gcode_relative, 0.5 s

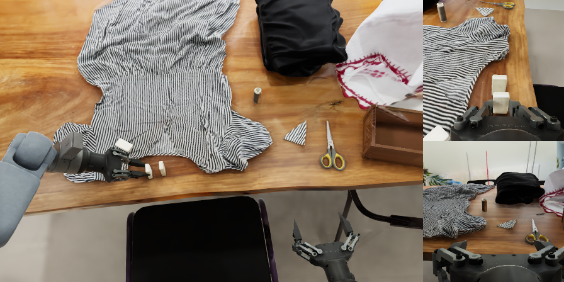R 420 -211 107, 95 15 -29, 15 -99 0, 103. L 572 220 28, 13 -76 -63, -99 -17 0, 25. Camera 143 -7 966, 48 4 -87, 2 -100 -4

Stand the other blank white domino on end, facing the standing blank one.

T2 G91 G1 X1.5 Y-3.4 Z2.9 A0.0 B0.0 C0.0 S16.8
